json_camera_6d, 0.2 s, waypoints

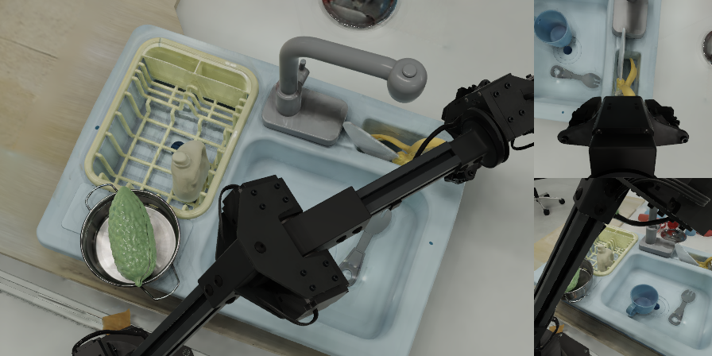R 179 -35 765, -37 20 91, 26 -92 31, 51. Camera 844, 0 -33 -94
{"arm": {"position": [0.179, -0.035, 0.765], "rotation": [-0.893, -0.347, -0.287, 0.258, -0.916, 0.307], "gripper": 0.051}}

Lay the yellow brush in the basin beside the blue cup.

{"arm": {"position": [0.169, -0.031, 0.784], "rotation": [-0.892, -0.351, -0.286, 0.261, -0.915, 0.309], "gripper": 0.052}}
